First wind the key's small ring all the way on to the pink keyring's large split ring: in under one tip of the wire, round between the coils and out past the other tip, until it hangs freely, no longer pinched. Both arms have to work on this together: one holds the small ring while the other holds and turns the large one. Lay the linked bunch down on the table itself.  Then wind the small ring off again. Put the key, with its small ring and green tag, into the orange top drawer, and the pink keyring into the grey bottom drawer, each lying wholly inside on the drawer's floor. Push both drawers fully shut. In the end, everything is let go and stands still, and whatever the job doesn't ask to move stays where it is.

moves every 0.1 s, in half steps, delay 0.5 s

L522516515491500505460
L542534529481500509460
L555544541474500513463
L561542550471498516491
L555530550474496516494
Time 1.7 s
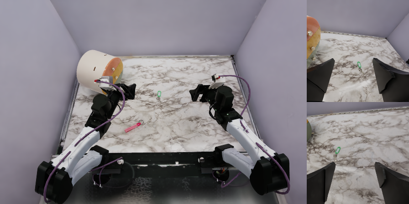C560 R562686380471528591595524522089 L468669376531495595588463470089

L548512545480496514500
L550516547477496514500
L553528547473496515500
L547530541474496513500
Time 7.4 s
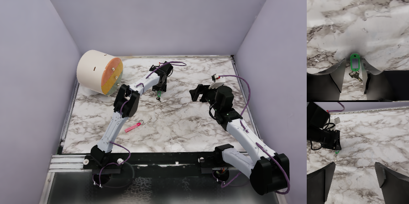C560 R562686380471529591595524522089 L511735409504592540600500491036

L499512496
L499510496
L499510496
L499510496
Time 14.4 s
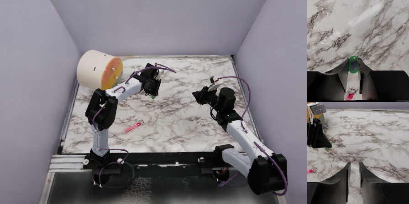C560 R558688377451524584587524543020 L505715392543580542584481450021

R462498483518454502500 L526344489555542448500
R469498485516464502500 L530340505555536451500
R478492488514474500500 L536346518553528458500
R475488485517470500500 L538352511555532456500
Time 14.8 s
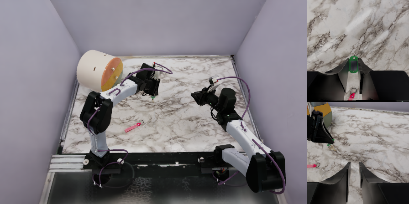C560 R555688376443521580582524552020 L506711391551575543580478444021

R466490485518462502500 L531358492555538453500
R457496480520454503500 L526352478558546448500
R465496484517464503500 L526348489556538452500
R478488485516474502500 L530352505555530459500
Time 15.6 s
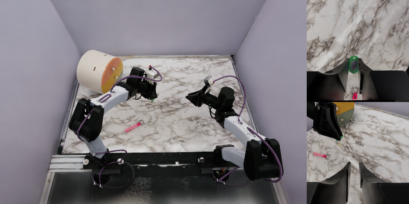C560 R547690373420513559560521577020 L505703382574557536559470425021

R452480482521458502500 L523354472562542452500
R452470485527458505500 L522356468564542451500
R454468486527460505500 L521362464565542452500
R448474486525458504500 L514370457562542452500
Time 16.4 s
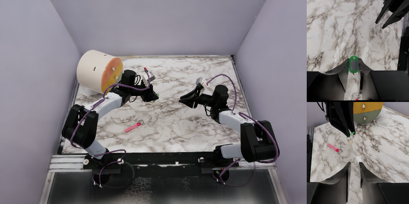C560 R536691369405506531531514594020 L508695375592532523532472410021

R476484492514480503500 L505388470549526467500
R478484494513482502500 L502394470546524470500
R478484494513482502500 L501398469545522471500
R479488495510484502500 L499404470543520473500
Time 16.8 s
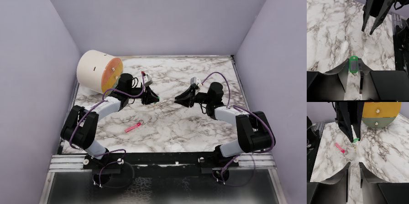C560 R530690367401503515515509598020 L509693370597519514518477404021

R486490500507488502500 L499408476540516476500
R492490500507492502500 L498410483540514478500
R496490501506494500500 L498414486537512481500
R496488501506496500500 L498418486536510483500
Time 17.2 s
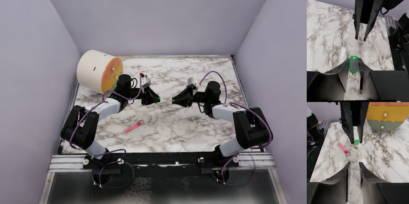C560 R526690366400502507507506600020 L510690368599512508510482402021

R497490503 L496420487534510484500
R496492501 L496422490532508484500
R497494500 L499434493529506487500
L500454497521504491500
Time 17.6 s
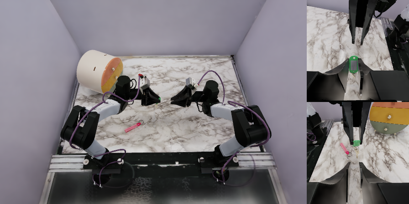C560 R525690365400502503503504600020 L510688366600508505507485401021

L503478503513502493500
L503492506506500497500
L503496509
L501502507
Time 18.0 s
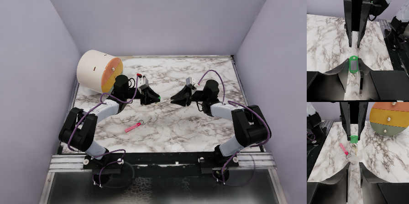C560 R525688366400501502502501600020 L509681364600503502502493400021

L501504507
L501504507
L501504507
L501504507
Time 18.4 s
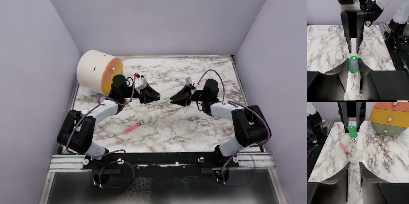C560 R525689365400502502502502600020 L509678364600500500500500400021

L500502506
L500502503
hold
hold
R484496504501492501480 L500502500499508501500
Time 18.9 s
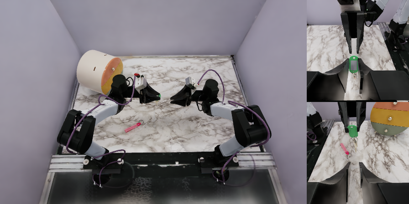C560 R525689365400502502502503600020 L510678364600500500500500400021

R470496506501484501480 L499502499500518500500
R457498510500476500487 L500502497500528500500
R454508513497472500500 L499504490500536500500
R459514509496472498500 L498500483501538499500
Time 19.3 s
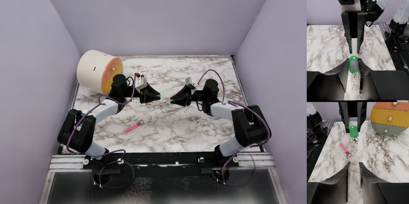C560 R525689365400502502502503600020 L510678364600500500500499400021

R464516506493476498500 L498496480501536499500
R472516499493480498500 L496494479503532497500
R483516497493486498500 L498494480504524499500
R487516498494488497500 L496496482504516499500
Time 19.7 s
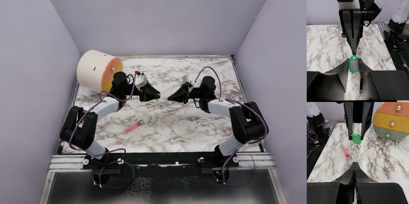C560 R519686367400501492492499600000 L510679367600500494494498400021

R487514501494490497500 L496496484503512500500
R484514504494488497500 L497498489501508499500
R483518502492488497500 L497500491501506499500
R483522502490488495500 L499500493
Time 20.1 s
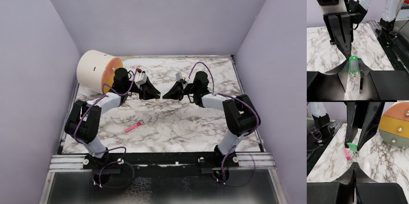C560 R514687368402500482482499598000 L510678366598500480480498402021

R487522501490492495500 L499502496
R494518500492494497500 L500506497
R499520499492496497500 L499506499
R501522499492498497500 L499508499
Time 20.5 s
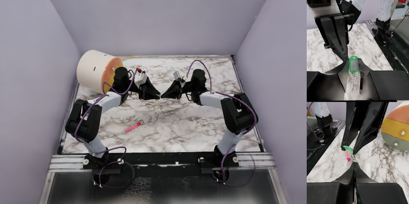C560 R511686369403500476476498597000 L510678365597499477477499403021

R500518500493500498500 L499508499
R500516500494500497500 L499508499
R500514500494500497500 L499508499
R501512499 L499508499
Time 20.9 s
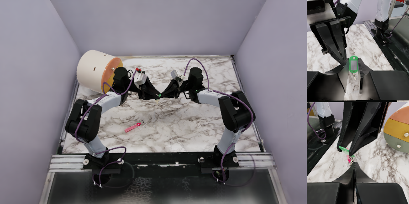C560 R510686369404501473473499596000 L509677364597499475475501403021

R501508499 L500504500
R500506500
R500504500
hold
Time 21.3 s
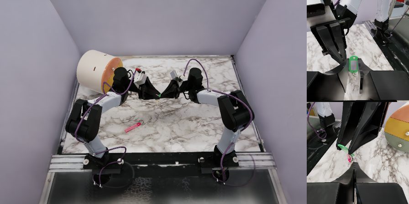C560 R510687369404501473473501596000 L509677364597499475475500403021

hold
hold
hold
hold
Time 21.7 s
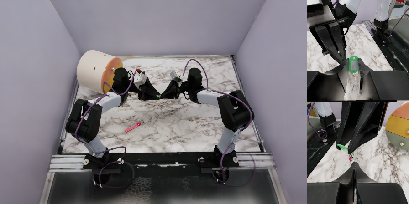C560 R510688369404501473473502596000 L509678364597499475475499403021

R497500500
R493502498
R490502495
R487504495
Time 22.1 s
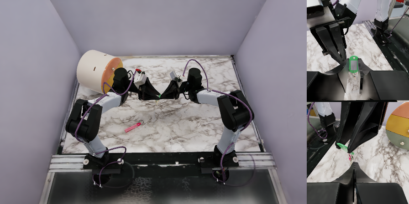C560 R510689369404501473473503596000 L509678364597499475475499403021

R490504495501502501516
R496502496501502501516
R499502493501502501515
R502504490
R502504487
R502504484
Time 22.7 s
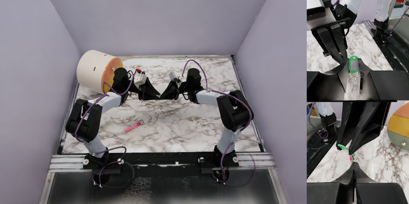C560 R508689368404501471471503596001 L509678364597499475475499403020

R502500487
R502498490
R502494493
R502494493
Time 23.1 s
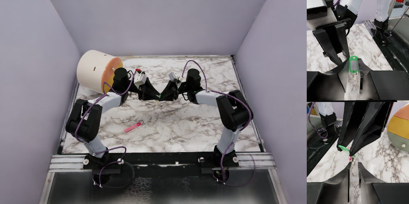C560 R508689367404501471471501596015 L509678364597499475475499403020

R502494493
R502492496
R500488497
R500486500
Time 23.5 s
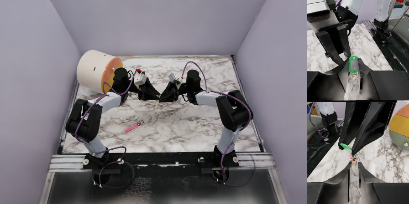C560 R508690367404501470470502596015 L509678364597499475475499403020

R500492500
hold
R500504500
R500506500
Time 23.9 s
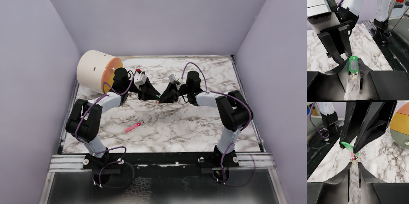C560 R508690366404501471471503596015 L509678364597499475475499403020

R500504500
R500504500
R500504500
hold
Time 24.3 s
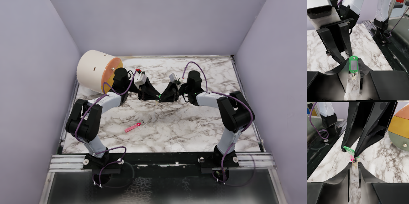C560 R508689366404501472472501596015 L509678364597499475475499403020

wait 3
R496502498
R493500498
R489500497
R487498498
R490498501
R494498503
R497498506
R498498504
R498498504
R498498504
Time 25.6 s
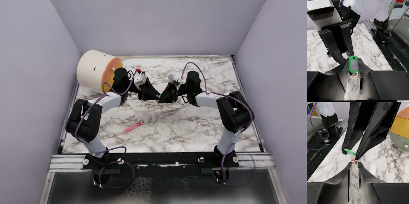C560 R507689365404501471471501596015 L509678364597499475475499403020

R498498504
R498498504
R498498504
R498496504
R498496504
R498496504
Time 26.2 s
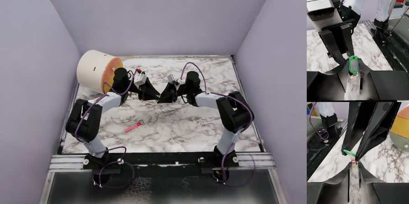C560 R507689365404501472472502596015 L509678364597499475475499403020

R499500501
hold
hold
hold
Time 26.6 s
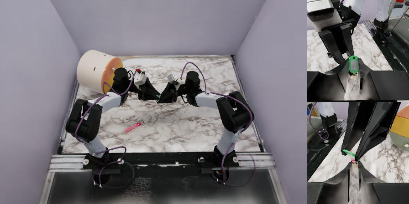C560 R506689365404501472472502596015 L509678364597499475475499403020

R500502500500500500484
R500502500500500500484
R500502500500500500490
hold
hold
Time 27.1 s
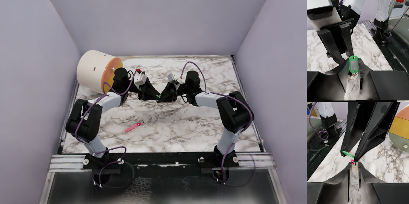C560 R506688365404501472472501596015 L509678364597499475475499403020

hold
hold
hold
hold
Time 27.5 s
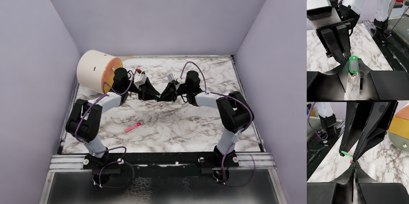C560 R506688365404501473473502596003 L509678364597499475475499403020

hold
L504500502501488504500
L506502503500476508500
L507500504501466513500
R502496496 L506498506505460514500
R502498496 L507500504507458516500
R502500496 L506502503508456514500
R502502496 L506502503508456514500
R502502496 L504502504508458514500
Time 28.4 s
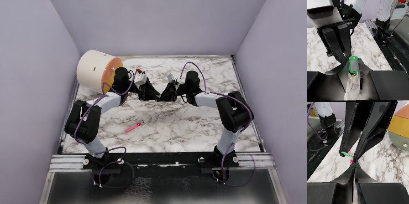C560 R506689366404501473473501596003 L509678365598502482482495402020

L503502503507470510500
L500500500508482506500
L499500499508490503500
L497498497508494500500
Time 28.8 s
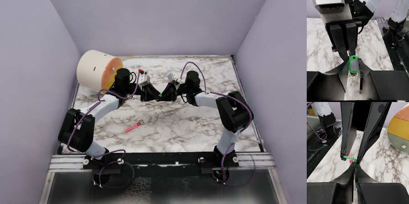C560 R506688366404501472472500596003 L511679366599510502503495400020

L499496496510498499500
L499494496510498499500
L499494496510500499500
L500496497507500499500
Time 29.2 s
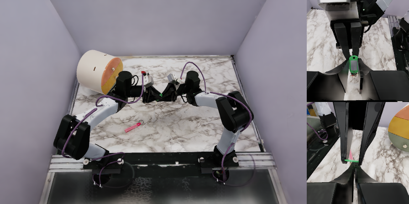C560 R506689365404501472472502596003 L511679366598515513514494401020

L500496500
L500496500
L500496500
L500496500
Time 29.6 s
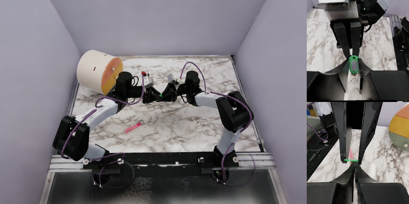C560 R506689365404501472472502596003 L511679366598516515516497401020

hold
hold
hold
hold
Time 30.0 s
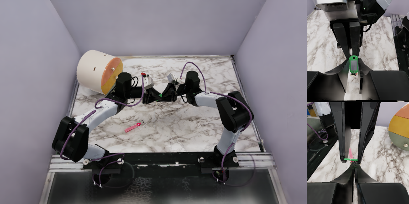C560 R506689366404501473473502596003 L511679366598515515516498401020

hold
hold
hold
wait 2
R500500500500500500509
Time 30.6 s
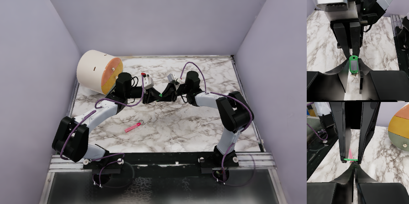C560 R506689366404501473473502596003 L511679366598515515516499401020

hold
hold
hold
hold
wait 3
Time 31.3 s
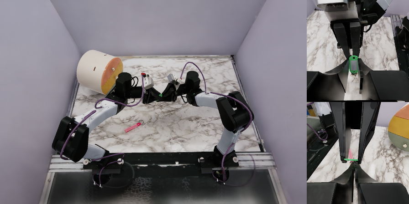C560 R506689365404501473473502596003 L511679366598515515516499401020

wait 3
R500500500500500500514
R500500500500500500506
hold
hold
L501506499
L501506499
L500506500
L499506501
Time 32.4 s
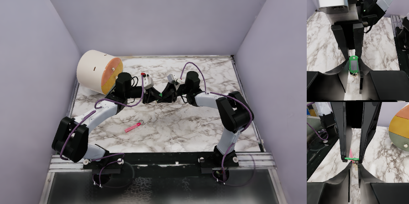C560 R506689365404501472472502596010 L511678366598514516516500401020

L500506500
L501506499
R501500501 L500506500
R501502501 L499506501
R500504500 L500504500
L501504499
L500504500
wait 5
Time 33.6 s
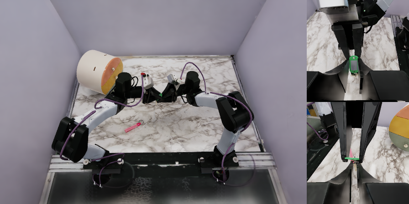C560 R506689365404501472472502596010 L511678366598514516516499401020

hold
hold
R500502503
R500502503499500499495
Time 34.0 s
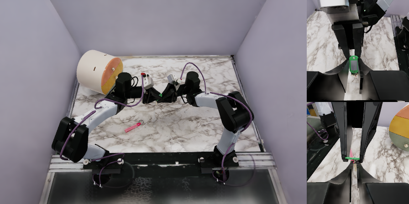C560 R506689365404501472472502596010 L511679366598515516516499401020

R500502503499500499495
R499502501499500499495
hold
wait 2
R500498503500500500507 L501496501
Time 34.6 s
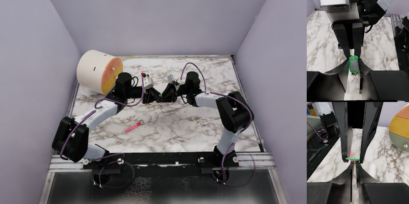C560 R506689365404501472472501596002 L511679366598515516516499401020

R500496503 L503494500
R500496503 L501494501
R499496501 L501494501
R499496501 L501494501
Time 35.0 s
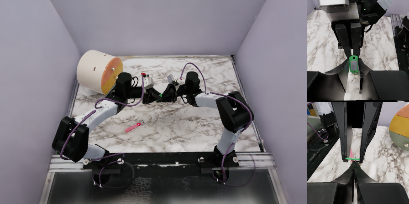C560 R506690365404501472472503596002 L511680366598516515516498401020

R499496501 L501494501
R500496503 L501494501
L499494501
L500496500
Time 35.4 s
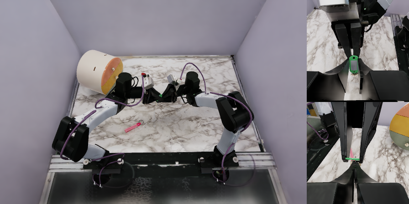C560 R506690365404501472472503596002 L511680366598516515516498401020

hold
hold
hold
R500500500500500500490
hold
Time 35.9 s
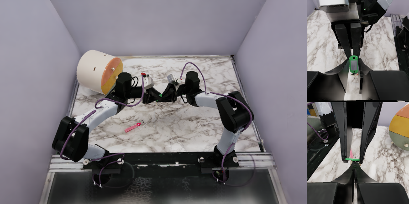C560 R506689365404501472472502596002 L511679366598515516516499401020

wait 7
R500500500500500500514
R500500500500500500507
R500500500500500500506
hold
L500506497
L500506497
L500506497
L499506499
